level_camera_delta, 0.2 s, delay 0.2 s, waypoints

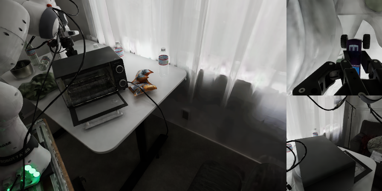R -484 547 1026, 18 93 -31, -70 34 63, 26. Camera 653, -5 63 77, 100 7 0

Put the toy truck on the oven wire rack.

R490481508499499503474
